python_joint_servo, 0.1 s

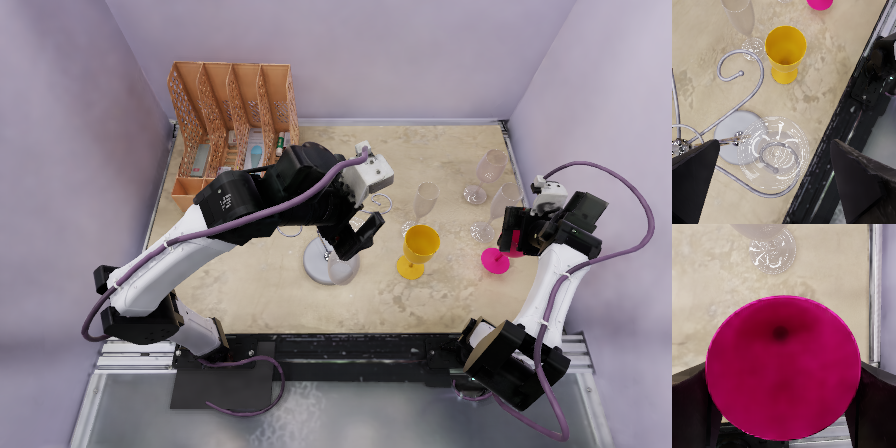R joints -37 60 55 -50 -19 -25, 225 -419 170, 62 -6 -79, -10 -99 -1, 79. L joints -64 87 116 -65 0 0, 162 -24 383, 36 -72 -60, -90 -44 0, 88. Camera -161 11 951, 49 0 -87, 0 -100 0
right.servo_j([-0.643, 1.049, 0.953, -0.876, -0.333, -0.428])
right.gripper.move(0.079)
left.servo_j([-1.117, 1.513, 2.022, -1.140, -0.006, -0.002])
left.gripper.move(0.088)

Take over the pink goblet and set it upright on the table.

right.servo_j([-0.632, 1.032, 0.864, -0.799, -0.326, -0.418])
right.gripper.move(0.039)
left.servo_j([-1.123, 1.475, 1.979, -1.086, -0.027, -0.012])
left.gripper.move(0.089)
